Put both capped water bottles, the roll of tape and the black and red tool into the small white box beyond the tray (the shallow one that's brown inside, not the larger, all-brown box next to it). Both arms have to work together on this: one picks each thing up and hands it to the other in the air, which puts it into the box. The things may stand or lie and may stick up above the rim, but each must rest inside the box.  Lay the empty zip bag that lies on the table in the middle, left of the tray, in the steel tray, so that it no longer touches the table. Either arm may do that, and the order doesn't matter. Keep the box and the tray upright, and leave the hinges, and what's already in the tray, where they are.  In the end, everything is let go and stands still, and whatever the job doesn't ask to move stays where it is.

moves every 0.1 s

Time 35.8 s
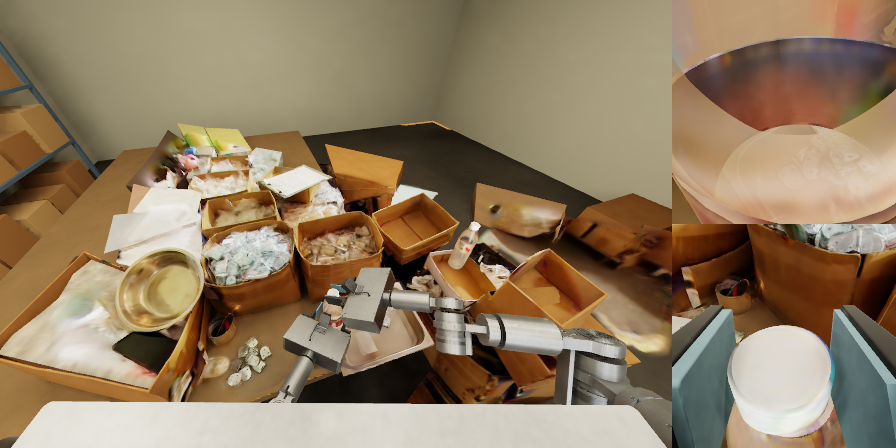C541 R491638338418544536541500591032e611611291 L494663339536531588592500462081e412640245 E500541

hold
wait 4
R503499508 L500499499
R506497516 L499499498
R515493523500502500490 L499499497
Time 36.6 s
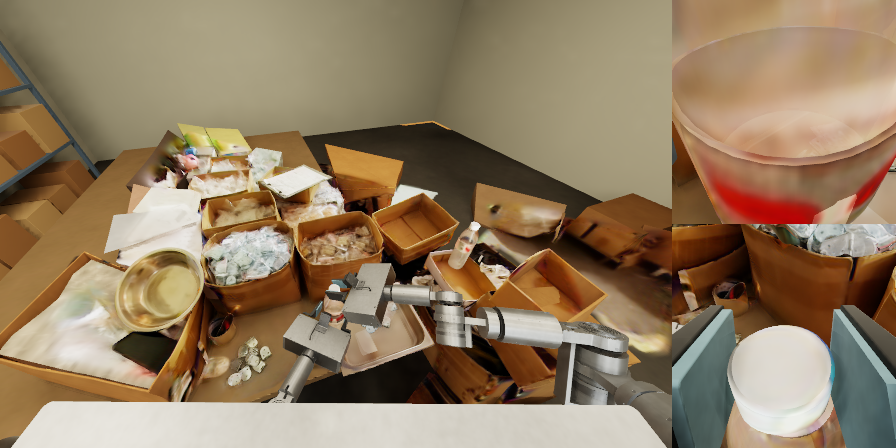C541 R493636342417543536541501591032e613608293 L494662339536530588592500462081e412640244 E500541

R523491527500504500490 L499499496e505500483
R535490528501508500490 L497500496e506500481
R544489527501512500490 L494502496
R553488526500515500490 L485508500499497503500
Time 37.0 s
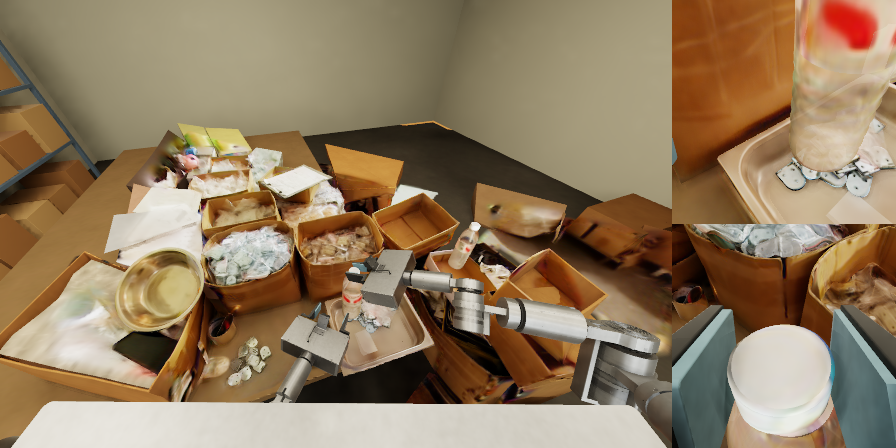C541 R509632353423543548553500585032e621606291 L492662338535531588593501462081e413640240 E500541

R558486524500517500490 L476513504498495506500
R560486524500517500490 L462521508496492509478
R560487523500517500490 L452527510495489511478e498500493
R560487523500517500490 L446528509495488512490e498500495
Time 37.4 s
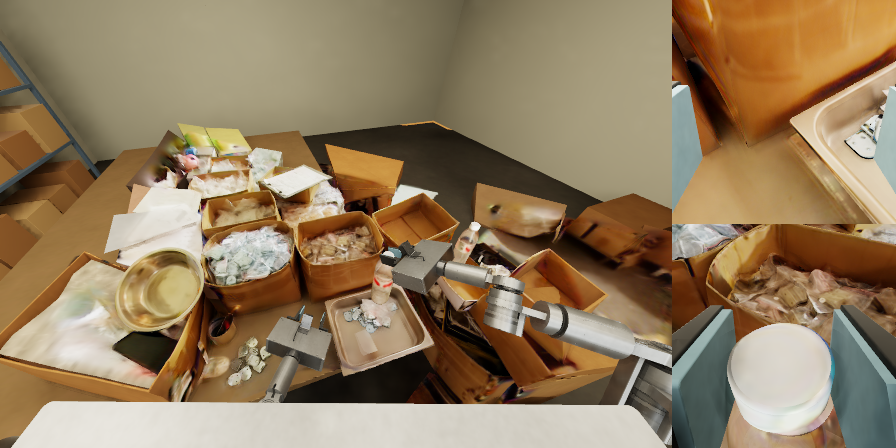C541 R535626363438543566573500568032e632607283 L475671342518539590596513475062e411640238 E500541

R559488522499517501490 L443528509494487512500
R561487524500518500490 L441527507494487513500
R561486524500518500490 L441525505494487513500
R560488525500518500490 L441522502495487513500e489501508
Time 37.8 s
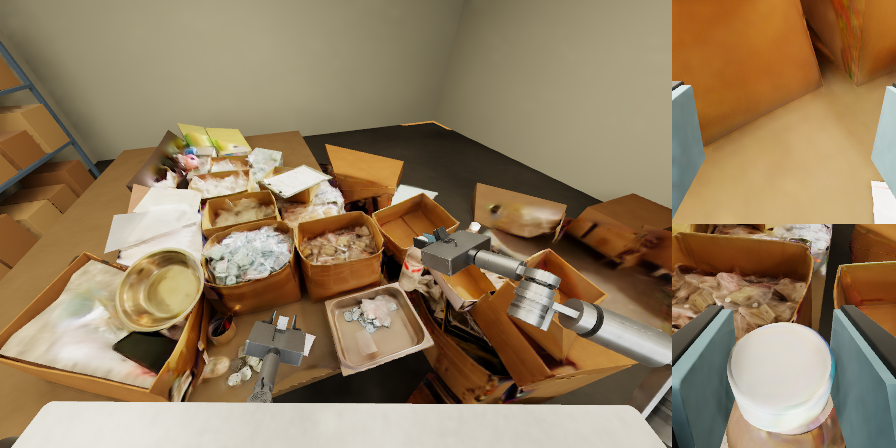C541 R561620373458543580589501546032e639606277 L449684344491549587595530493061e410640237 E500541

R559490527500519500490 L440519500495487513500e487501510
R558494529500520500490e499504497 L441516498494488513500
R557496531500520500490e494506501 L441515495494488513500
R555499533500520500490 L444512494495488512500
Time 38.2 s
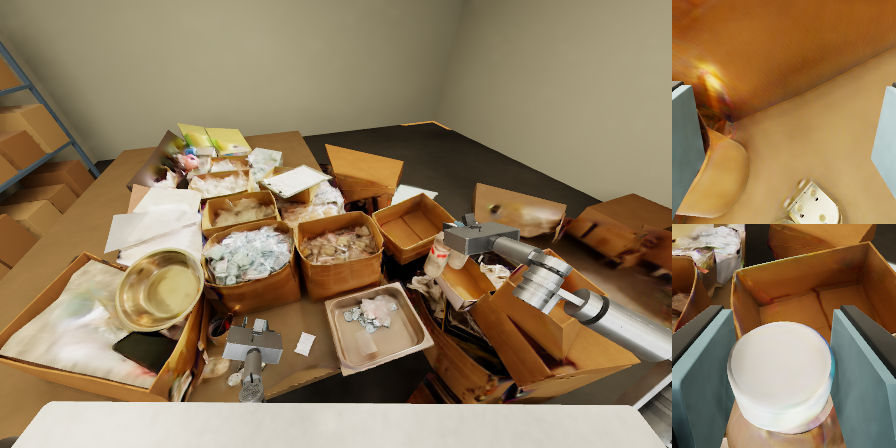C541 R586618386484544589598500518032e638606277 L423691343466551579587548507061e407640240 E500541

R555500535500521500490 L447510494495488512500
R549504533500519500490 L457508495496490510500
R542507532501517500490 L466506496497493507500e490500511
R527516529501512500490 L482503498498496504500e490500509
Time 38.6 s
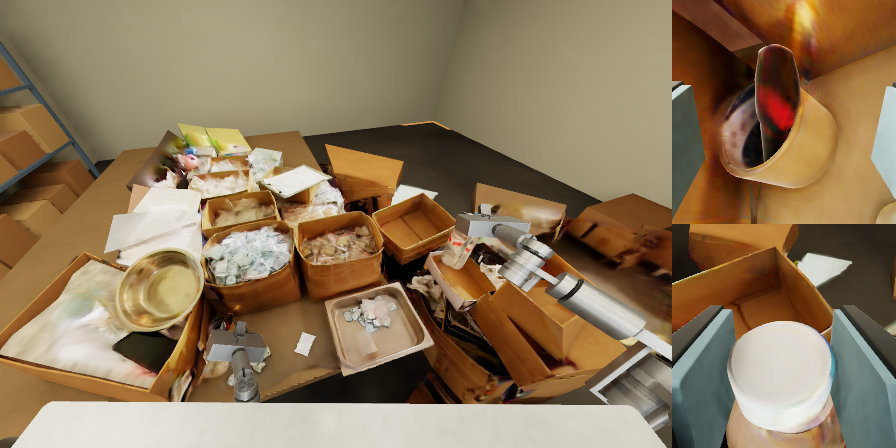C541 R607621400508543590600500491032e633607282 L406694341449550570579560515061e405640243 E500541

R515524527500508500490 L496500500
R503531522499504500490
R495534519
R494532513
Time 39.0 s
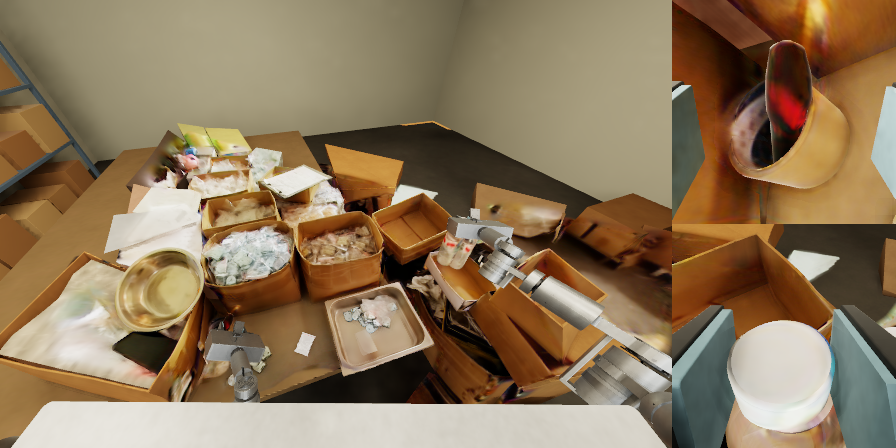C541 R608634409513543589599500485032e624609286 L405694341448549570578561515061e404640244 E500541

R496529508e482511500
R499523504e487510498 Le493500503
R499517501 Le493500504
R500508499
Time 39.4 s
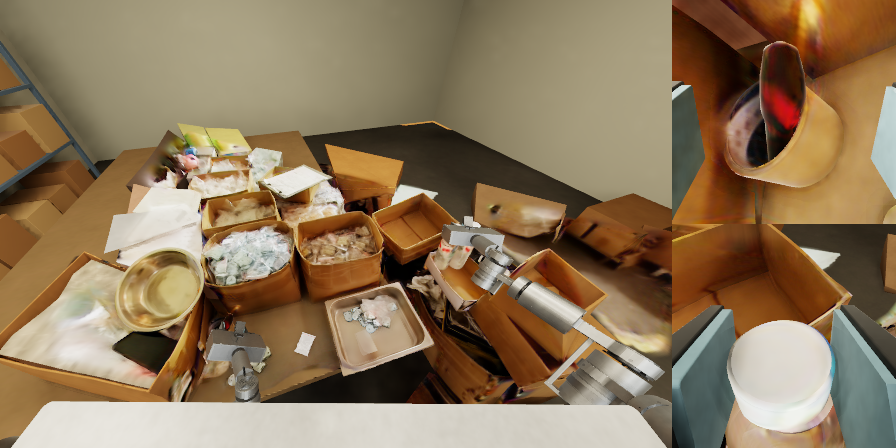C541 R608642410513543589599500485032e620612286 L406694341448550570578560515061e403640245 E500541

R499503499
R500500500
hold
hold
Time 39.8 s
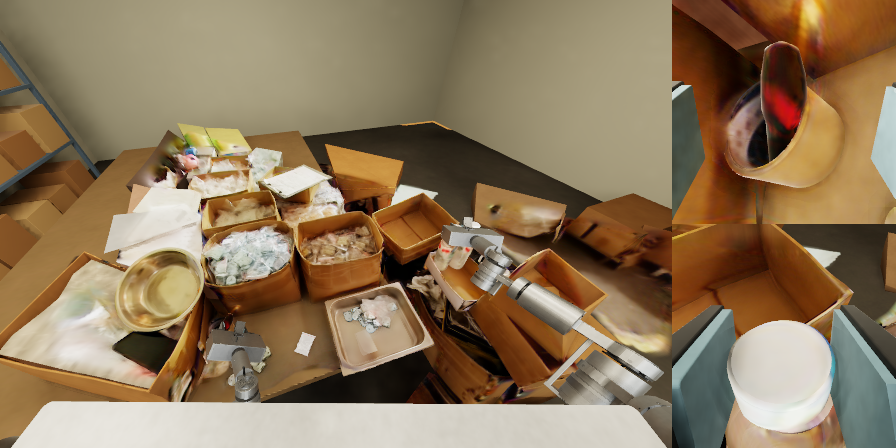C541 R607643410513543589599500485032e620613286 L406694341448550570578560515061e403640245 E500541

hold
R500501500
R500502500
R500503500
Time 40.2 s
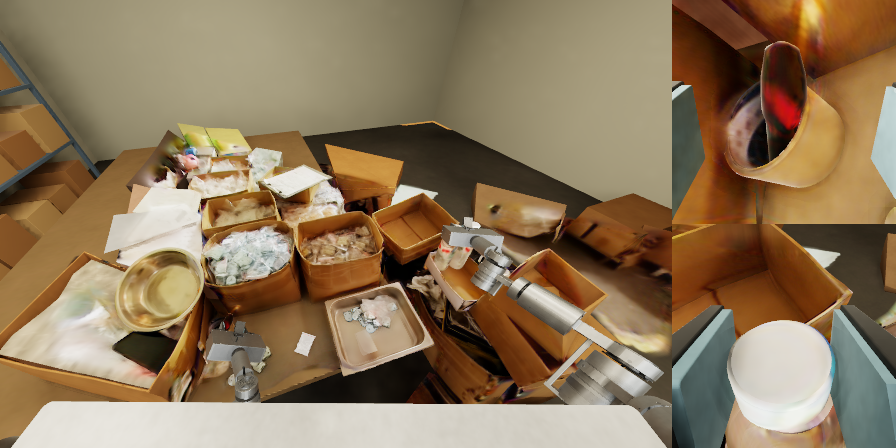C541 R608643410513543589599500485032e619613286 L406694341448550570578560515061e403640246 E500541

R500504500
R500503500
R500502500
R500503500
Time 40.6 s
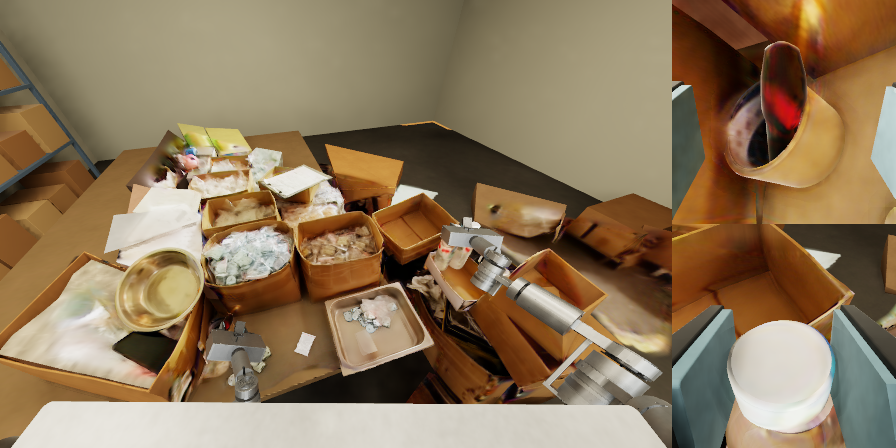C541 R607643411513543589599500485032e619613286 L406694341448550570578560515061e403640246 E500541

R500503500
R500500500
R500500500
hold
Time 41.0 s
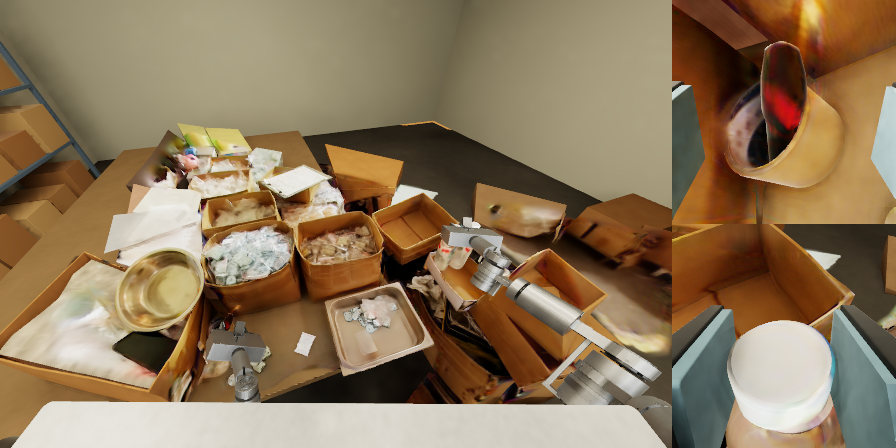C541 R607643411513543590599500485032e619613286 L406694341448550570578560515061e403640246 E500541

hold
R500501500500500500524 L495504506500501500485
R500501500500500500524 L490508511500501500485
R500500500500500500518 L487510516500500500494
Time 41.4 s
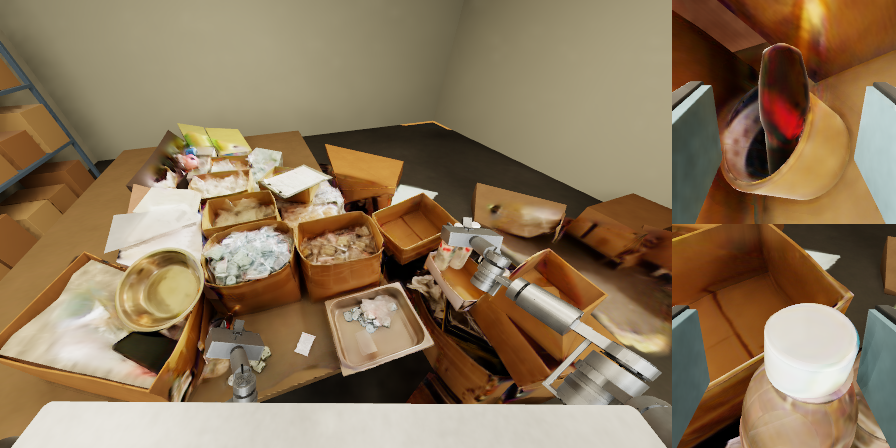C541 R607643411513542590599500485054e619613286 L403696344449550570578560514048e401640248 E500541

L485511518
L485510517
L487510516
L490508514
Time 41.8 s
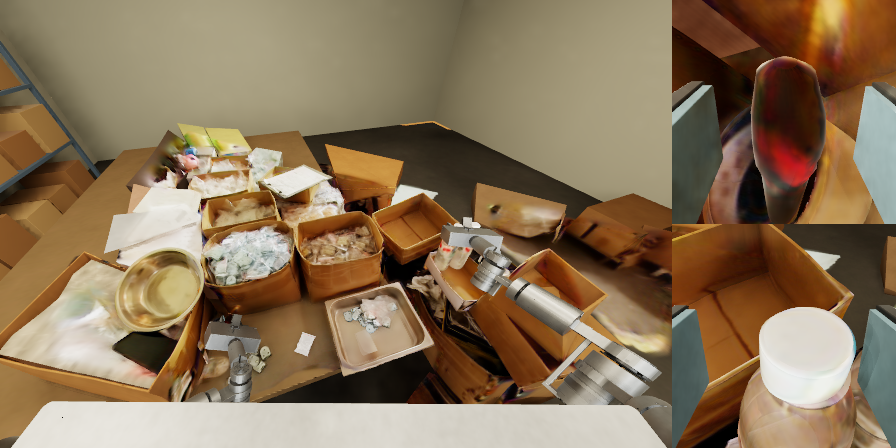C541 R607643411513542590599500485055e619613286 L398701351449550570578560514048e400638255 E500541

L492506512
L493505509
L495504507
L498502503500500500460
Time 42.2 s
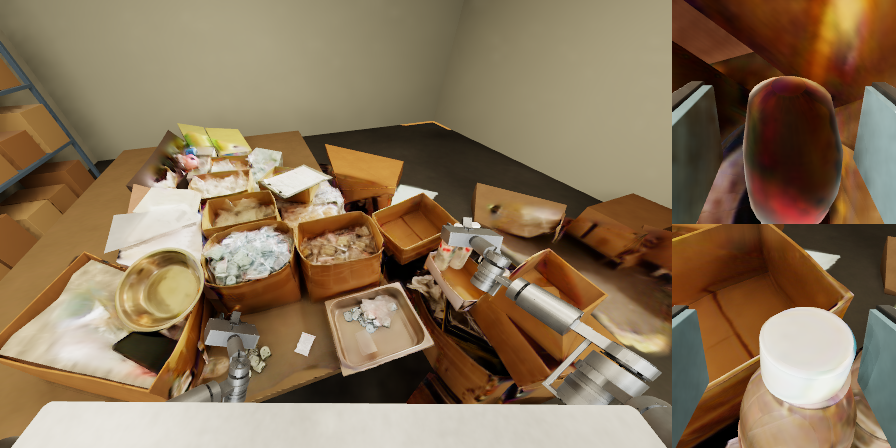C541 R607643411513542590599500485055e619613286 L396703354449550570578560514040e399637259 E500541

L499500501500500500460
L500500500499500500468
L500501500499500500476
L500500500500500501476
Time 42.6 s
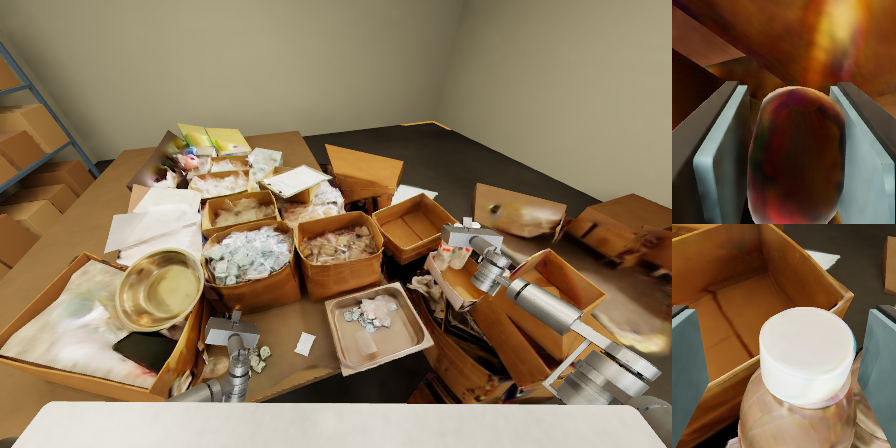C541 R607643411513542590599500485055e619613286 L396703355449550570579560514025e399637259 E500541

L500500500500500501476
hold
hold
hold
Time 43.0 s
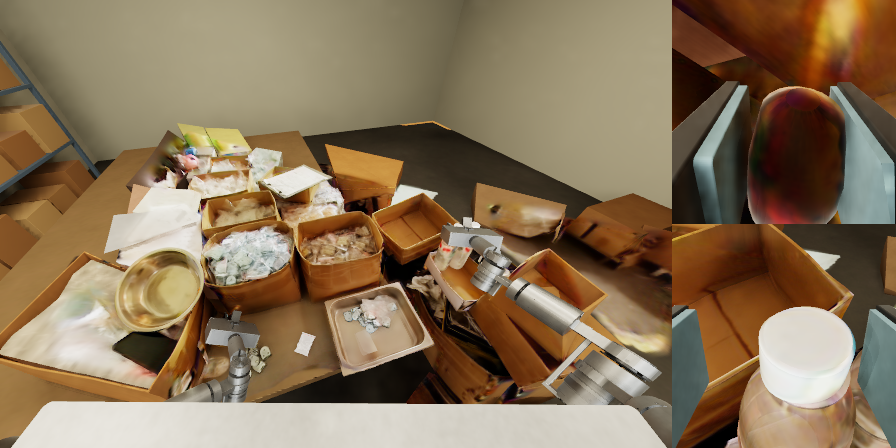C541 R607643411513542590599500485055e619613285 L396703355449550570578560514025e399637259 E500541

hold
R499495491 L500491499
R498490483 L501483498
R494486473500498500500 L502476497
R489483466499496500500 L503470496
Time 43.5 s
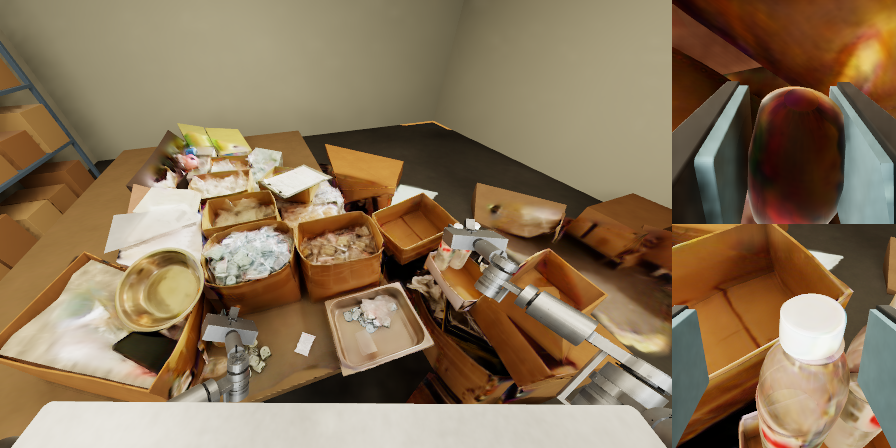C541 R604638402511543590599500488055e624614280 L396695354449550570578561514025e398638255 E500541

R484483459499493500500 L505469494
R479482454499490500500 L507468493
R476483450498488500500 L517470488501501499490
R473482449498486500500 L526473484501501498490
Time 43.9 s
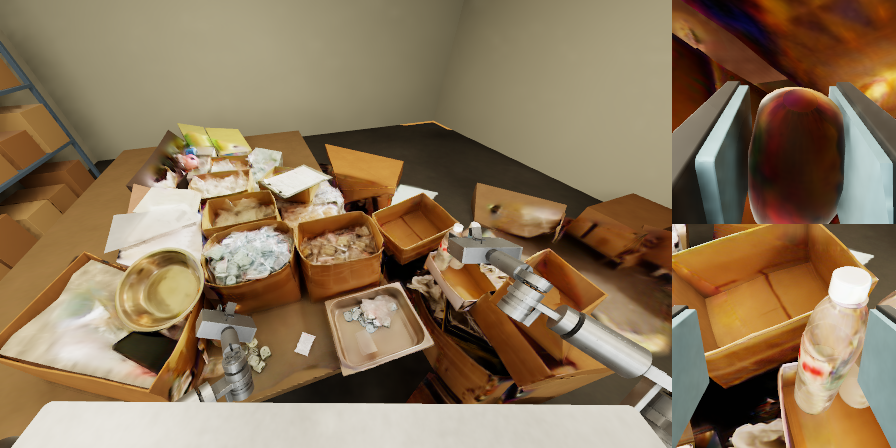C541 R594630382497544590600501503055e635615270 L400681350449549570578561514025e399639249 E500541

R471486452499486499500 L537480483501501494490
R470490453499486500500e513503476 L547484485502503490490
R465501458501484501500e508507473 L554489491504505486490
R459509463502483502500 L557492497505506483490
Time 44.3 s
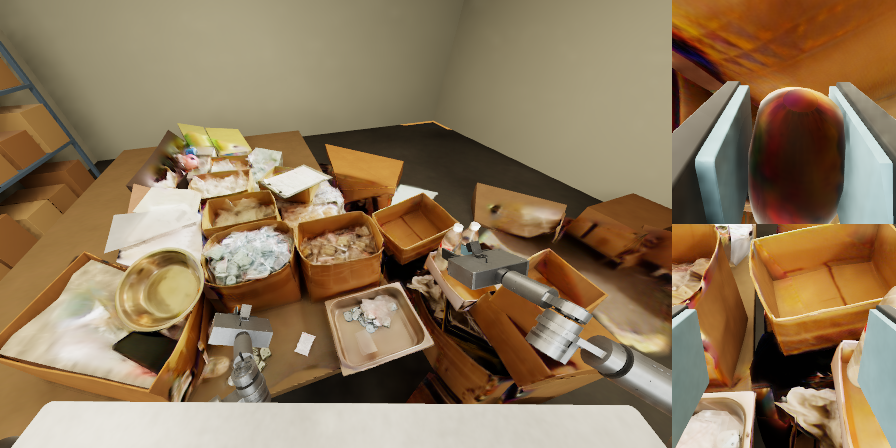C541 R579628364475544587596501527055e640616259 L421675345461554575588547512025e406640244 E500541

R456519469503482502500 L558491499505507481490
R453526474505481502500 L560490500505507479490e506500499
R452531474505480503500 L560489499505507478490e506500500
R451530474504480503500 L561486500506507479490
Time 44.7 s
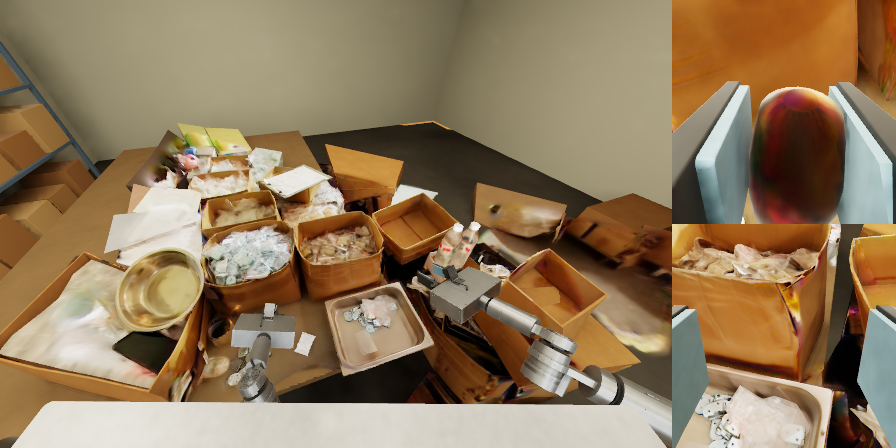C541 R558638352449536578584502554055e639619251 L447670345488556582599516504025e410640242 E500541

R452531475504481503500 L560484499506507479490
R451529475505481503500e484513495 L560482499506507479490
R451530474505481503500 L559481497506507479490
R450529475505480503500 L558479496506507479490
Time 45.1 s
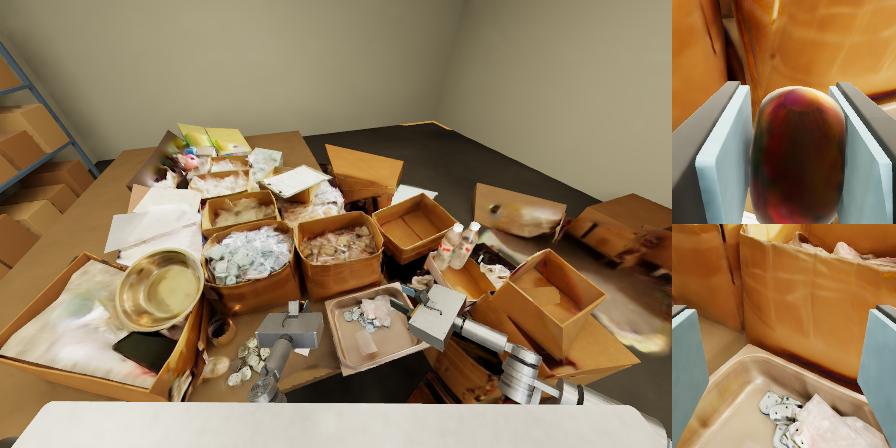C541 R536650341426527562564500577055e633624250 L473662344514547587598484493024e415640241 E500541

R452528476505481503500 L555479496505507480490
R454525478505482503500 L553478496505507481490
R462522481504485502500 L544480496504505484490
R469517486504488502500 L535484497503504487490
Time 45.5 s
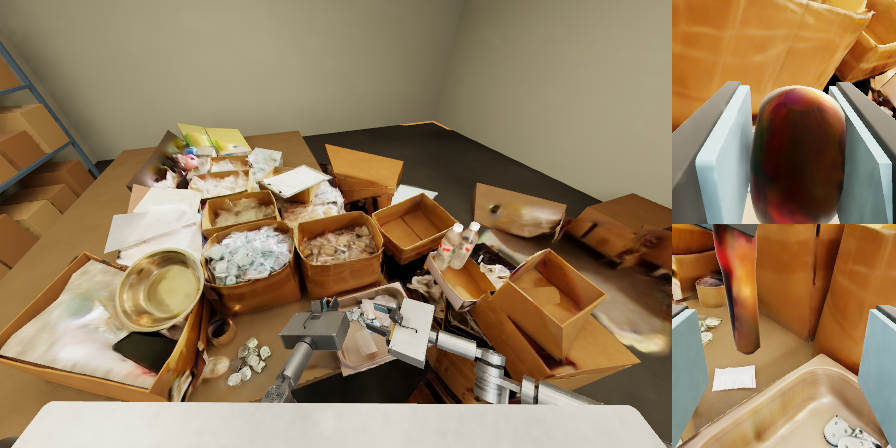C541 R519661333412520543543496590055e624627256 L494654341533536587590459482024e419639241 E500541

R483509493502494501500 L518491499502502493490
R496502498 L504498499
hold
hold
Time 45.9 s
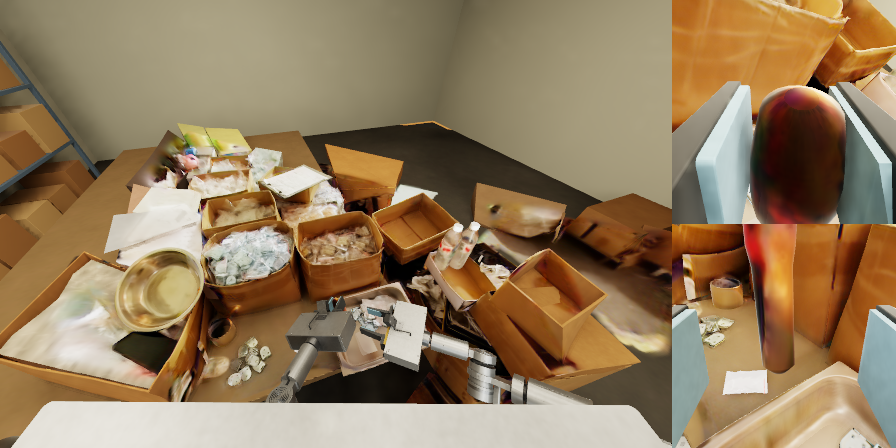C541 R516662331410519540540496591055e621628258 L497653341536533587588457480024e420639241 E500541

hold
hold
R491501503501499500490
R482503506502499500490
R476504508502500499495
